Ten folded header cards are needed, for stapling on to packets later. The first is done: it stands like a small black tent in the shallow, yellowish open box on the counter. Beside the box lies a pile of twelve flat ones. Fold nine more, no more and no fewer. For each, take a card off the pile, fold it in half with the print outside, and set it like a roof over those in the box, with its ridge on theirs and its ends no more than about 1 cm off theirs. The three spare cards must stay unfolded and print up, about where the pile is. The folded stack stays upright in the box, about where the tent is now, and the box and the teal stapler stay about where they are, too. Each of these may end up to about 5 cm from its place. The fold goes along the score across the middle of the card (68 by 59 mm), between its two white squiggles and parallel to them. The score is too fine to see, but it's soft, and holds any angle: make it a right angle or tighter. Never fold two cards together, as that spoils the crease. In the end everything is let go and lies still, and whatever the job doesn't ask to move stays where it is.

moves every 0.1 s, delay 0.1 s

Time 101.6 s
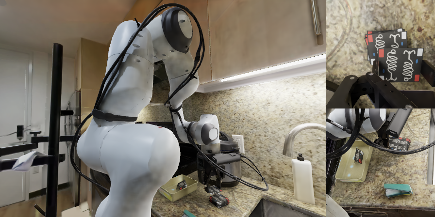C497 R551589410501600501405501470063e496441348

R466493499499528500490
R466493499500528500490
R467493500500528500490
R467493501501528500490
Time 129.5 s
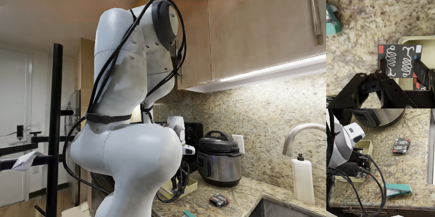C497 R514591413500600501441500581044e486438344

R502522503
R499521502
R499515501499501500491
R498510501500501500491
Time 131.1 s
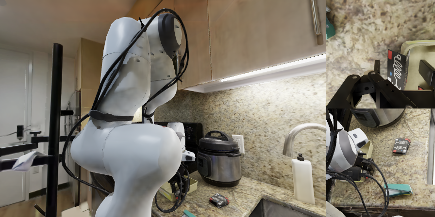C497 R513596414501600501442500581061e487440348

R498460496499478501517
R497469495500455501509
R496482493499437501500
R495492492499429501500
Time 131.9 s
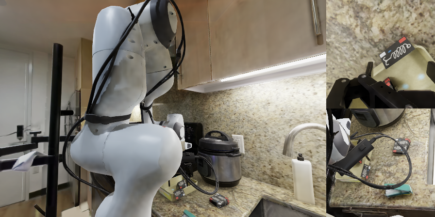C497 R514587415502600501401502487078e484437341

R496500493499444502500
R496502494499466502500
R496505495499483502500
R496508495499491502500
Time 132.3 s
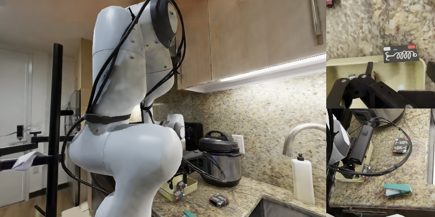C497 R514587414501600500416501445078e484437341

R497510496500495502500
R498510497500497501500
R498507499
R499504499
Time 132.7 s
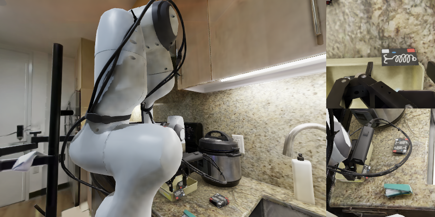C497 R514590414501600499418500443078e485438343

hold
hold
hold
hold
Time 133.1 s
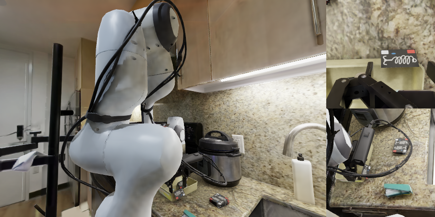C497 R514590414501600499418500443078e485438344

hold
hold
R498500499
R498500499
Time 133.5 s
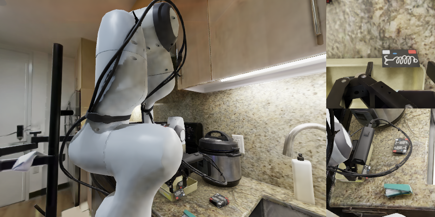C497 R514590414501600500419500442078e485438344

R498500499
R498500499
R499500499
hold
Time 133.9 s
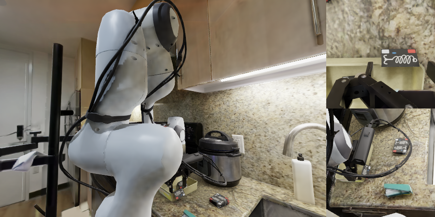C497 R514590414500600500419500442078e485438344

hold
hold
R500499500500500500474
R500499500500500500474
R500499500500500500476
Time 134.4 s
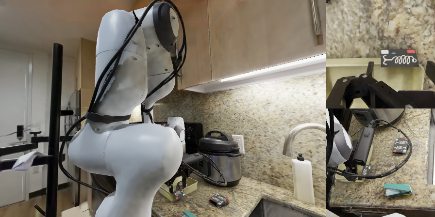C497 R513590414500600500419500442067e485438344

R500499500500500500485
R500499500500500500493
hold
R502489501
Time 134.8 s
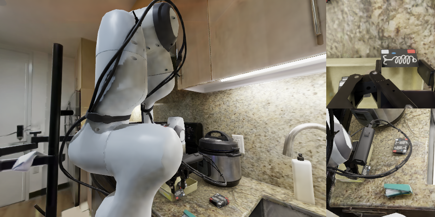C497 R514590414500600500419500442055e485438342

R504480502
R506471503
R507466503
R507466505500499502490
R507468506501497502490
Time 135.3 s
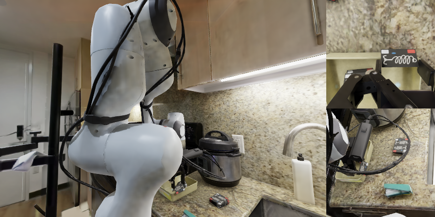C497 R514583415500600501419501442055e483437338

R509479519502496503490
R510488530501496503490
R509496527500497503490
R509502530499497503490
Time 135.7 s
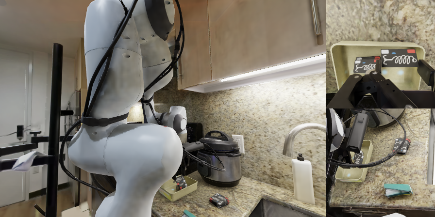C497 R516576421498600506421502439055e483436335

R508506530499497502490
R508507530498497502490
R507507528498498502490
R506507524498498502490
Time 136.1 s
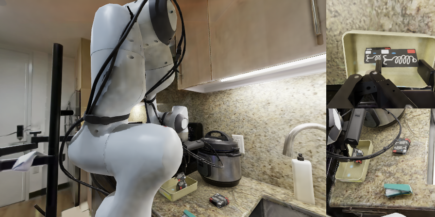C497 R518577428497600507422502437055e484437340

R505506520498498502490
R505506517498498502490
R504505516499498503490
R504505515499498503490
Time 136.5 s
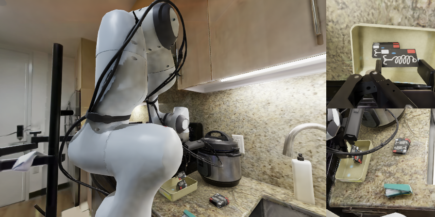C497 R519577432496600508423502436055e486438344

R504504514499498502490
R504504513498498502490
R503504510
R502504508
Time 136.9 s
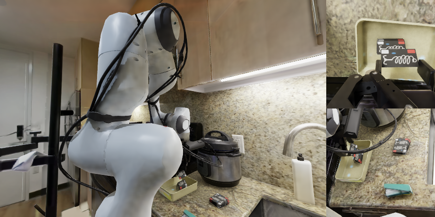C497 R520578435495599509425502434055e486439346

R502504506
R502504505
R502503504
R502502503
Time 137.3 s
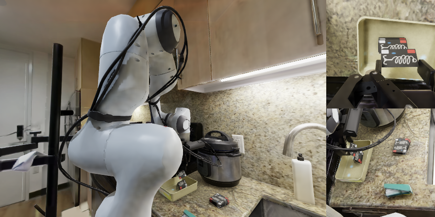C497 R520578436494600507425500434055e487439348

R501501501
hold
hold
hold
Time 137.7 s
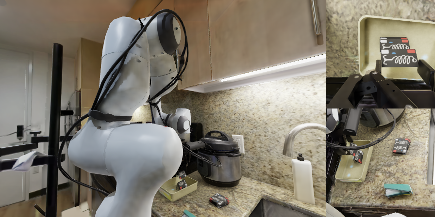C497 R520579437494600506425499434055e488440349

hold
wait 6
R501507502
R502513504501501500490
R502514505
